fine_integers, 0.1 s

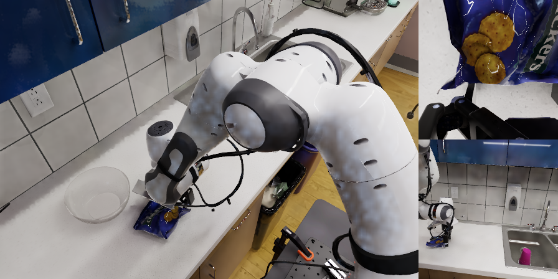R 565 -18 9, -3 1 -100, 97 24 -2, 87. Camera 130 334 881, 44 -54 -72, -78 -63 0
56471,-1786,944,-19183,-24570,172,8682

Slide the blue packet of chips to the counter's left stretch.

55866,2333,1148,-19424,-24681,-33,8705
